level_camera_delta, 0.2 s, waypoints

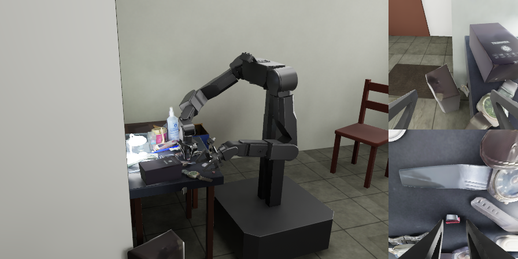R -38 818 1787, 0 100 0, -91 0 -42, 30. L 34 735 1510, -86 39 -32, -34 2 94, 99. Camera 832, 0 34 94, 100 0 0

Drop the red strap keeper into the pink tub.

R502503501500500500501 L500500500500500500499
